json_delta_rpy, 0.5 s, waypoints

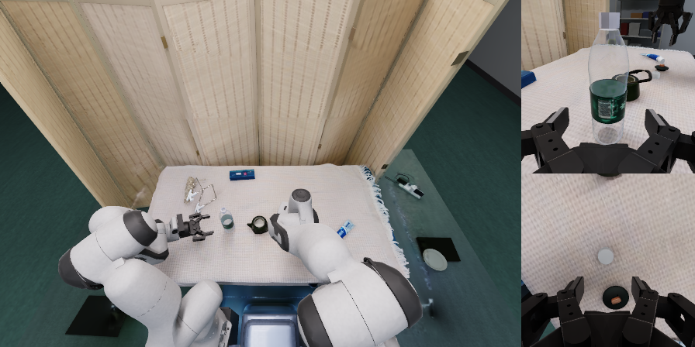R 381 -138 149, 1 -4 -100, 92 -39 3, 56. L 420 294 128, 34 -90 -26, -93 -36 0, 85. Camera -43 0 1138, 62 3 -79, 2 -100 -3

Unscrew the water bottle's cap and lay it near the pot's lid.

{"right": {"position": {"x": -0.4, "y": 4.1, "z": -1.2}, "rotation": {"roll": 2.3, "pitch": 0.9, "yaw": 1.1}}, "left": {"position": {"x": 0.1, "y": 0.1, "z": -0.1}, "rotation": {"roll": -0.1, "pitch": 0.1, "yaw": 0.0}}}
